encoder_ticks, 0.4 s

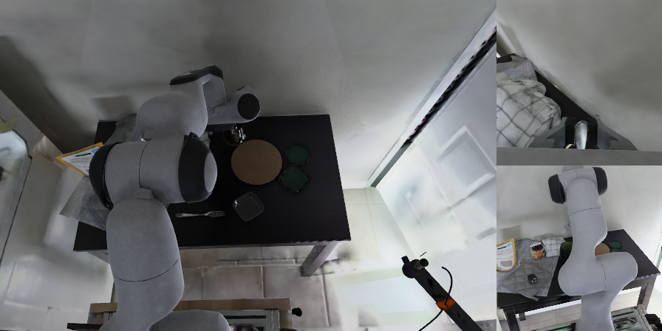R joints 4 41 -12 -101 83 151 -71, 711 -70 144, 54 34 -77, 62 -78 10, 13. Camera 1 -162 1105, 46 0 -89, 0 -100 0
2096,2510,1911,904,2993,3763,1239,13

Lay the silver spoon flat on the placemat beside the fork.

2096,2501,1911,893,2995,3764,1235,10
